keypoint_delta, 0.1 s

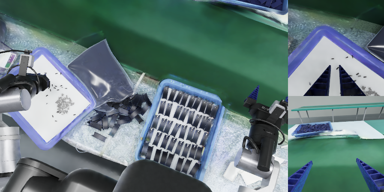R 453 1019 256, 37 24 89, 92 1 -39, 103. L -395 1101 351, 7 79 60, 99 0 -12, 21. Camera 1155, 0 97 24, 100 0 0

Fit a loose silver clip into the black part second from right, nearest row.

R500500500500500500500500500 L500503504493500502502500500
